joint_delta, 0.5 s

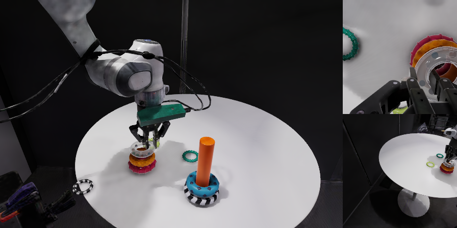R joints -10 27 10 -125 -6 152 -65, 555 5 75, 0 0 -100, -93 37 0, 24. Camera 178 -487 542, 61 63 -49, 72 -69 0

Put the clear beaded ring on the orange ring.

R500501501495495506489476
